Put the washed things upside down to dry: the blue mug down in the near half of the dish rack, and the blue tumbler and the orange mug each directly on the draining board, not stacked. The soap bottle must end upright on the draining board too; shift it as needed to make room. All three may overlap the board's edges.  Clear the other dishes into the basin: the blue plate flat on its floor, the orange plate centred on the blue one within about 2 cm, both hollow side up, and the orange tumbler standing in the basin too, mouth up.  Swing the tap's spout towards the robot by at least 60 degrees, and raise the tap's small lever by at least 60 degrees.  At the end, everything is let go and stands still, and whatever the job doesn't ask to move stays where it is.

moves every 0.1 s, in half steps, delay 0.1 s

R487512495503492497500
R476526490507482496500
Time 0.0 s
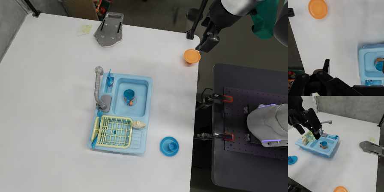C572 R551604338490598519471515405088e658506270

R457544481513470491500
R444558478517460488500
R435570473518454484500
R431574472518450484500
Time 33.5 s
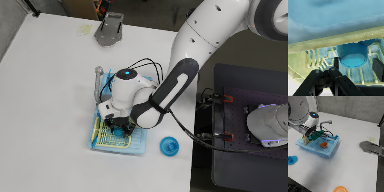C572 R472683265481586452593499462061e575560321

R497496497
R497496497
R498496500
R498484501
R499472504
R501458504
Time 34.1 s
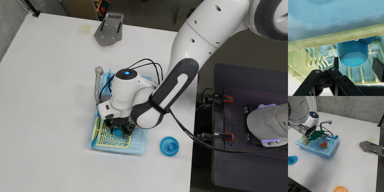C572 R471682265480585451593500462061e575559321

R504450507
R512444509
R518442509501500494500
R527440507502498492519
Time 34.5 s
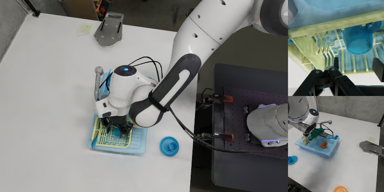C572 R468675265478584450592502462061e577557322

R533440508502498490519
R537442507504498491516
R540442506504498491507
R553440503504498491500
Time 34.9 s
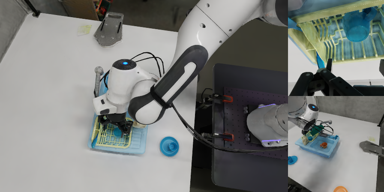C572 R469667265478584450593502463080e580552322

R564436502504496491500
R578430501504496491500
R590426502504494491500
R615414500504492491500
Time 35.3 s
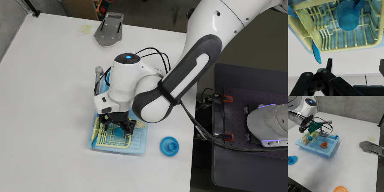C572 R476656263479583448593501464080e588543324

R636406499504490491500
R640418500506488493500
R639434504508488494500
R633450505510490492500
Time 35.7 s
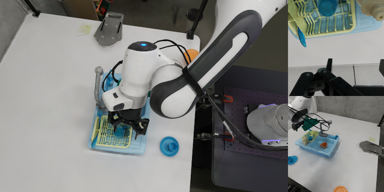C572 R491643261482582445595501469080e600534326

R604470505510492492500
R600480505510492494500
R602486503510492494500
R609484501507490496500
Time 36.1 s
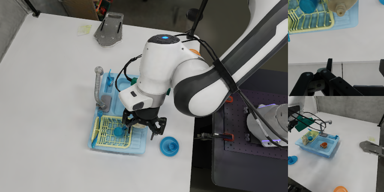C572 R504639259484582445596500473080e611527326

R591490506507492496500
R593504509507492496500
R595516507507492496500
R600522503507492496500
